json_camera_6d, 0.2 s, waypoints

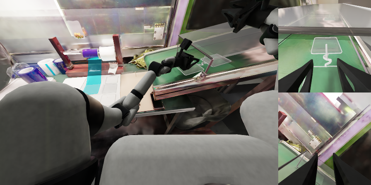R 357 -339 354, -47 -73 50, 67 -66 -34, 28. L 316 -191 504, 97 -19 14, 24 69 -69, 44. Base. Camera 547, -1 -69 -72
{"right": {"position": [0.357, -0.339, 0.354], "rotation": [-0.581, -0.173, -0.796, 0.666, -0.663, -0.342], "gripper": 0.028}, "left": {"position": [0.316, -0.191, 0.504], "rotation": [-0.032, -0.701, -0.713, 0.238, 0.687, -0.686], "gripper": 0.044}, "base": [0.000, 0.000, 0.000]}

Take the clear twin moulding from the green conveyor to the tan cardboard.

{"right": {"position": [0.357, -0.338, 0.354], "rotation": [-0.580, -0.173, -0.796, 0.665, -0.664, -0.341], "gripper": 0.028}, "left": {"position": [0.345, -0.194, 0.509], "rotation": [-0.049, -0.701, -0.712, 0.242, 0.683, -0.689], "gripper": 0.045}, "base": [0.000, 0.000, -0.001]}
